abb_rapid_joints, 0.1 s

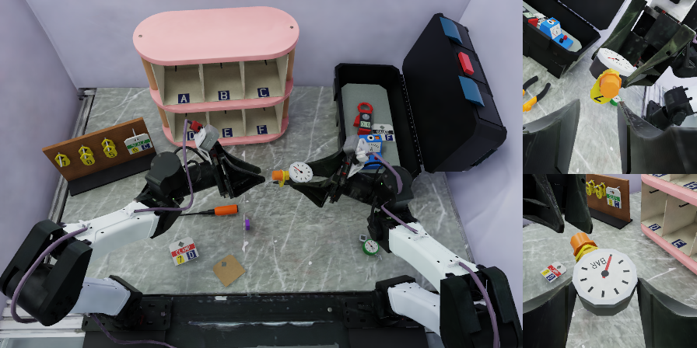R joints 13 62 21 48 -53 13, 254 -100 237, 40 91 9, 91 -39 -12, 54. L joints -33 76 33 47 38 -32, 253 0 248, 32 -94 8, -84 -25 48, 33. Camera -185 13 961, 52 -3 -85, -2 -100 2
T_ROB_R: MoveAbsJ [12.7,62.4,21.2,47.6,-53.2,12.6], vmax, fine, tool0;
T_ROB_R: g_MoveTo 54.4;
T_ROB_L: MoveAbsJ [-32.6,76.5,32.5,47.4,38.4,-32.0], vmax, fine, tool0;
T_ROB_L: g_MoveTo 33.1;

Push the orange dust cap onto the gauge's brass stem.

T_ROB_R: MoveAbsJ [12.5,62.3,21.2,47.5,-52.6,12.5], vmax, fine, tool0;
T_ROB_R: g_MoveTo 13.3;
T_ROB_L: MoveAbsJ [-32.0,75.8,32.6,46.3,40.2,-33.0], vmax, fine, tool0;
T_ROB_L: g_MoveTo 34.0;
